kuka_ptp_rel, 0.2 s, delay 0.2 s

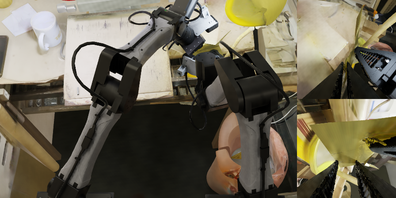R joints 15 129 50 52 28 -79, 494 -181 -4, 88 -26 -39, 39 -6 92, 42. L joints -30 150 134 -42 19 23, 515 -128 36, 27 -53 -81, -86 -50 4, 10. Camera -114 7 854, 46 3 -89, 2 -100 -2

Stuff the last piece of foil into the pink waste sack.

R: PTP_REL {A1 0.00, A2 0.00, A3 0.00, A4 0.09, A5 0.00, A6 0.00}
L: PTP_REL {A1 0.02, A2 0.42, A3 0.95, A4 -0.53, A5 0.02, A6 0.02}
L: GRIP(4.1)
